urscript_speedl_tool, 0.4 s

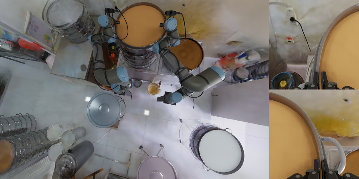R 236 789 754, 11 71 69, 99 -1 -16, 8. L -270 787 832, 11 71 69, 99 0 -15, 7. Camera 1308, -9 99 14, 100 10 0

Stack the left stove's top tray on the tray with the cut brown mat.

speedl(in_tool([-0.001, 0.250, -0.003, 0.00, 0.00, 0.00]), a=5) # right
rq_move(254) # right
speedl(in_tool([-0.001, 0.250, -0.003, 0.00, 0.00, 0.00]), a=5) # left
rq_move(255) # left
